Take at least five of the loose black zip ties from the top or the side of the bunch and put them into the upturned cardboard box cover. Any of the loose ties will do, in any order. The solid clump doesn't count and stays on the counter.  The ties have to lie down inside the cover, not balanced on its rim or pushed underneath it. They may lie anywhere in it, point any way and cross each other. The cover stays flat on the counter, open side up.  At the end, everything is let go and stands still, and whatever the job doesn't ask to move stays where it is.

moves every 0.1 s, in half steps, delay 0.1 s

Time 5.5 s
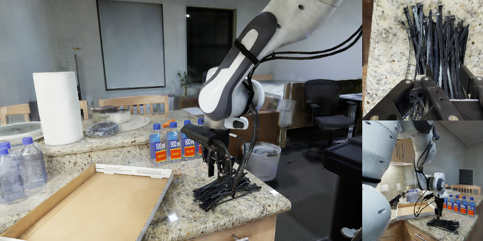C515 R526593417496600501446497584042e579456338

R511502494504496495500
R511502494503496496500
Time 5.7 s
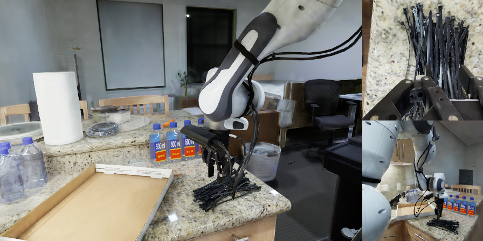C515 R525593417496600501446497584042e579456338

R512502494502496495500
R510502493
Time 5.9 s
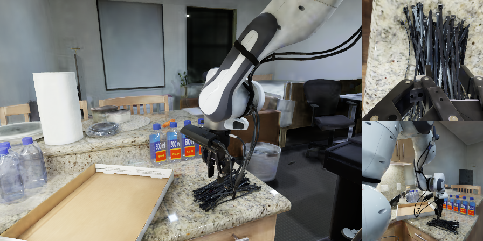C515 R526594417497600501445497583042e579456338

R506498495
R504496495
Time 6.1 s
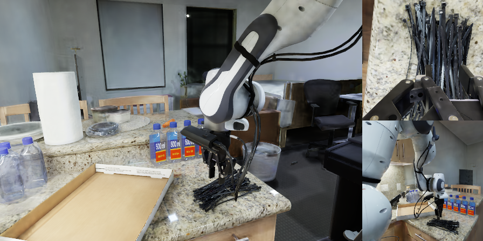C515 R527594416498600502444498583042e578456338

R504494498
R504494498
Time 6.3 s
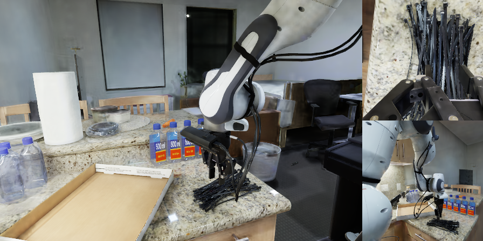C515 R527594416498600502444498583042e578456338

R504494498
R502496499
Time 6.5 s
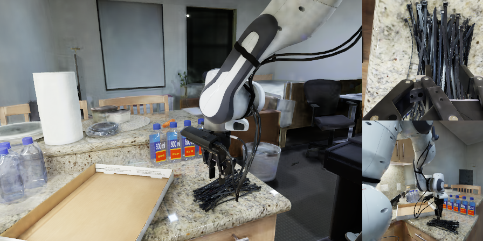C515 R527594416498600502444497583042e578456338

hold
hold
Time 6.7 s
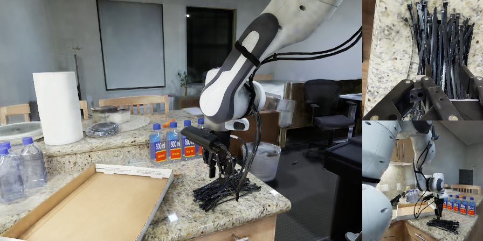C515 R527593416498600502444497583042e578456337

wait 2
R502512499
R502520499
R503528501
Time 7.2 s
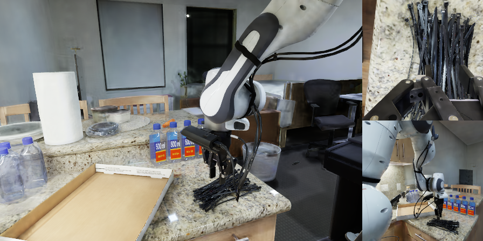C515 R527594416499600502444498583042e579456337

R501530502501498502500
R498532505
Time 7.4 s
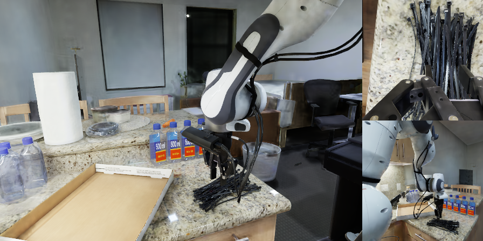C515 R528595415499600502444498583042e579456337

R497534506
R495530507
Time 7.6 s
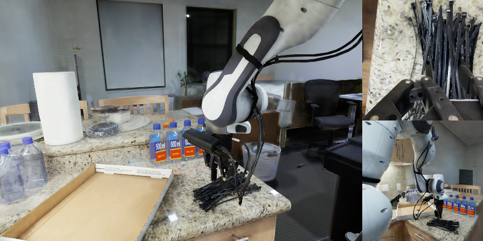C515 R528596415499600502444497583042e578456338

R496528509
R494526510
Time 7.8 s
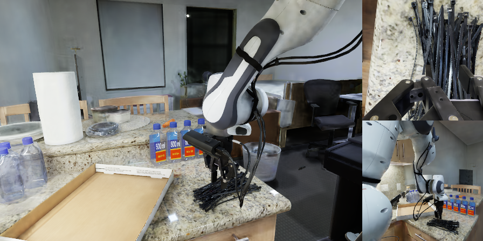C515 R528598415498600502444497583042e578457339

R494524510
R493522508
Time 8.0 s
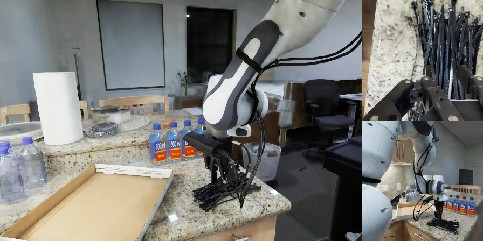C515 R528598415498600502444497583042e578457339

R493520508
R493518508
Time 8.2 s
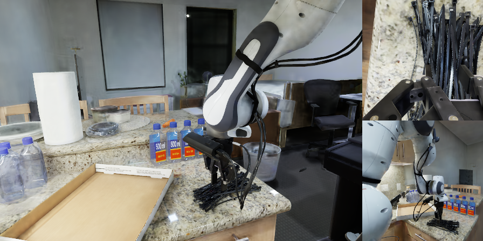C515 R528599415498600502444497583042e578457339

R494516510
R494514510
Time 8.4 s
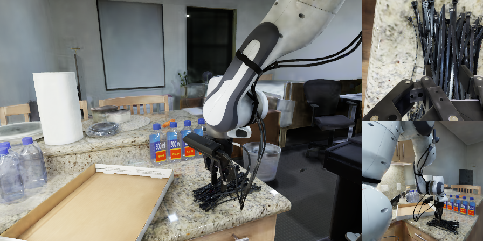C515 R528599415498600502444497583042e578458340

R494512510
R493510508
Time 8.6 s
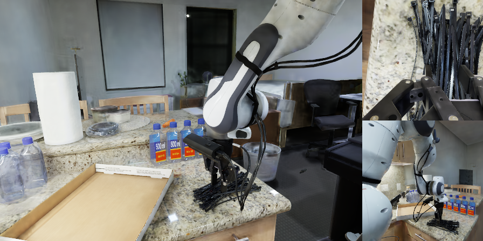C515 R528600415498600502444497583042e578458340

R493504508
R495502507
